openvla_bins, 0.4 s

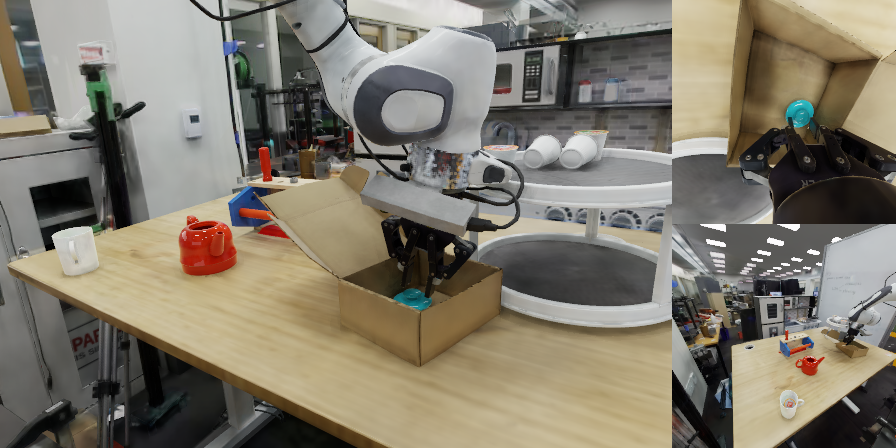R 122 89 655, -7 89 46, -82 -31 48, 35. Camera 326, -8 -95 -30

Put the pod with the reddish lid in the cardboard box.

128 126 127 128 128 128 100
